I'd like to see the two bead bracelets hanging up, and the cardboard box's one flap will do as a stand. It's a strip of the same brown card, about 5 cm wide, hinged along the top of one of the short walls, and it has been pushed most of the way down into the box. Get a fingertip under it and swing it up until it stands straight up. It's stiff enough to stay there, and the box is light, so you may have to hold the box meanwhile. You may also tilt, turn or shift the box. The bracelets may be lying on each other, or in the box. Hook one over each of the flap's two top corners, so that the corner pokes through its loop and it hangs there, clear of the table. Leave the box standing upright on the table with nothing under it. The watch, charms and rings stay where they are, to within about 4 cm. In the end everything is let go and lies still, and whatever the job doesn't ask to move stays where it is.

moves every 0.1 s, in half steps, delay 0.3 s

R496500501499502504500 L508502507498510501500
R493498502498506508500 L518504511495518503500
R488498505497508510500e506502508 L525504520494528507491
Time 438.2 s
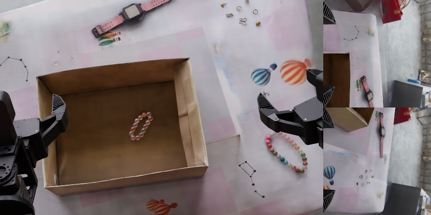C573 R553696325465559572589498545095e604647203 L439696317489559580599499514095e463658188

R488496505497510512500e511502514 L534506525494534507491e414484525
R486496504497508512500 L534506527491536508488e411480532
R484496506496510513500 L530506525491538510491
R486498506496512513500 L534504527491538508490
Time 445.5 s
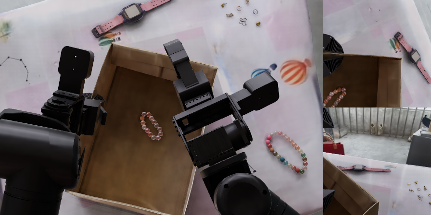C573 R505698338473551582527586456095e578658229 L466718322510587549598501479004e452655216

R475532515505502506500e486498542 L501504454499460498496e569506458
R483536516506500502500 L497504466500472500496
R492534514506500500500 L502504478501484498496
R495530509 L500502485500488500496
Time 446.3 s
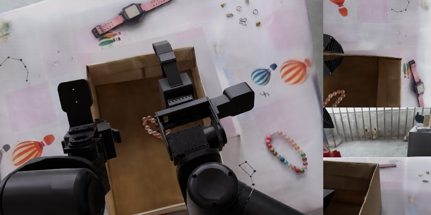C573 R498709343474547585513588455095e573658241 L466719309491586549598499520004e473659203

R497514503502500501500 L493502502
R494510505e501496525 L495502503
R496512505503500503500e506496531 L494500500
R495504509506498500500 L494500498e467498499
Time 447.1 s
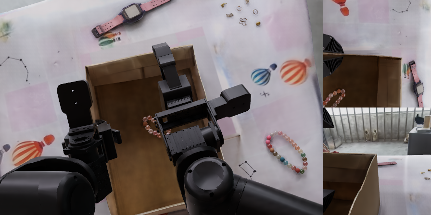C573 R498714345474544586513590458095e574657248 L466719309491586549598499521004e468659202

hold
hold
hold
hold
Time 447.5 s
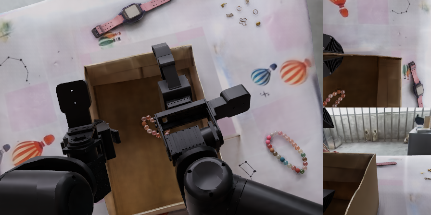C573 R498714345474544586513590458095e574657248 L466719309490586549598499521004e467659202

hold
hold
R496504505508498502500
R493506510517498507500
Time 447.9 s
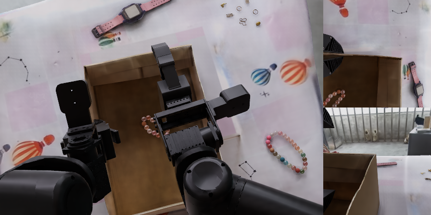C573 R498714345474544586513590458095e573657248 L466719309490586549598499521004e466659202

R496512515517498505500
R494516519513500504500
R496510528506500502500e485490535
R492502533e490490541
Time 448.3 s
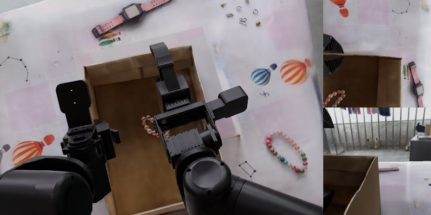C573 R496714346471535589510594466095e572656249 L466719309490586549598499521004e466659202

R496486528
R497482516
R501478502
R504474495
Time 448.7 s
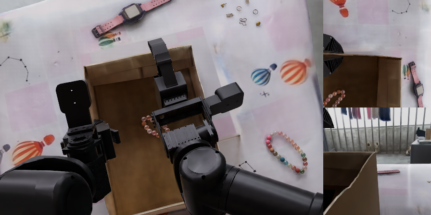C573 R495716351471532590509595469095e569655253 L466719309490586549598499521004e466659202

R505476483e528500510
R507472477e530500511
R500458479
R499452483
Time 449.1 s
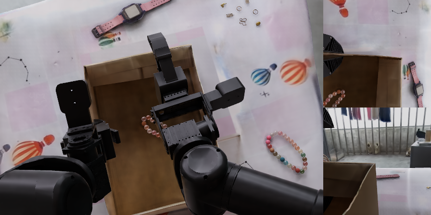C573 R495712351471532590509595469095e571655254 L466719309490586549598499521004e466659202

R498450493
R497450503
R494452519
R493454529
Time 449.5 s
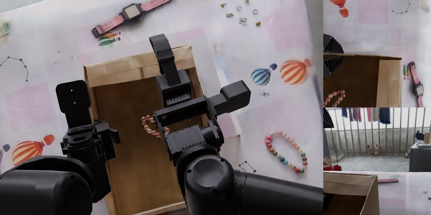C573 R496704347471532590510595470095e577655255 L466719309490586549598499521004e466659202

R495468530
R497482524e497490530
R499492518e498490529
R497490518
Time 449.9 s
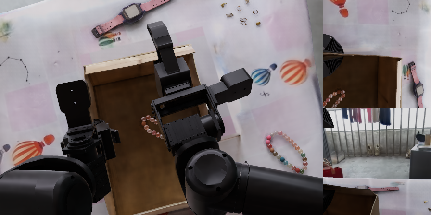C573 R495696350470532590509595469095e578654259 L466719309490586549598499521004e466659202

R497492516
R497496516
R497496516
R499496512
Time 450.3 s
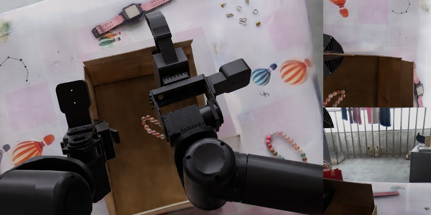C573 R494695353470532590509595470095e578653263 L466719309490586549598499521004e466659202

R502496509
R504496507
R504496507
R504496507
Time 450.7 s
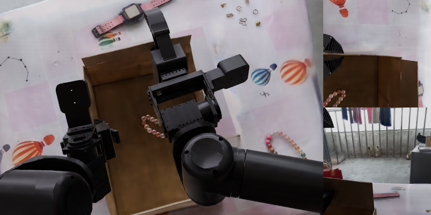C573 R494695355470532590509595469095e577653264 L466719309490586549598499521004e466659202

R504496507
R504496507
R504496507
R507490492
R512484474
R521488456499494496500 L500500500500500500514
R532492447498488491500 L500500500500500500505e471498500
R553496455499480483493 L500498500500500500512e465496500
R559502461496474478493 L496496505501500502508
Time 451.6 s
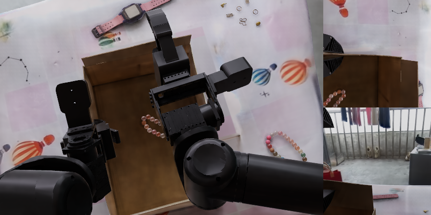C573 R495692352470531590510595470095e581652263 L466719309490586549598499521005e466659202

R566504467497472476490 L503480505502500501513
R560498467497470476493 L504466501501500498509e476496503
R537498482498482487500 L496474501500498500506e464494502
R534494483500484487494 L494460500
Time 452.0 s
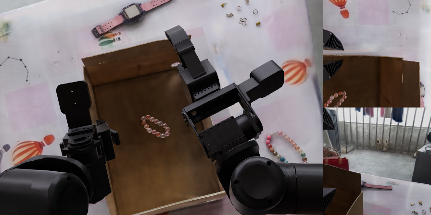C573 R506693343462538584527592471090e598649265 L466719308490587549598500520017e463659202

R545498474497476482495 L507440496
R544500486498484485500 L503448503
R538498484498484485493 L525478514497486495500e518500524
R543500473497476482494 L553494520490476493500e550500544
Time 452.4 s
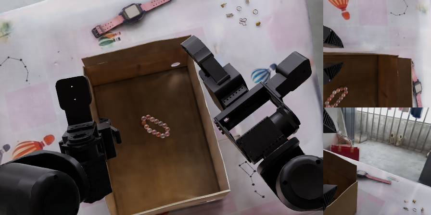C573 R515693338454545576543587474083e614641269 L467712308490587548598500520024e462659204

R546500486498484485500e552458494 L551498517492484493500
R543498481498482485494e548456491 L549510517490480491500
R555502470495476480495 L552524515486470490500
R546502484498486485500 L541520508490484493500
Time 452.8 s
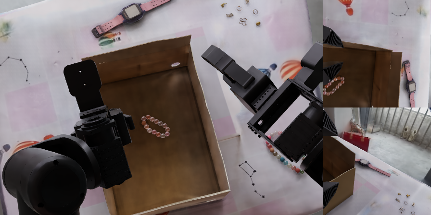C573 R524694334450552569556580480076e627631270 L473707310488589544595498530024e470659209

R539498482500484485493 L535526502488484492500e484496525
R551504469498474479494 L539536503484472491500e482494532
R564508473497472474491 L540552499479470492500
R555510470497472476494 L537556496480468490500
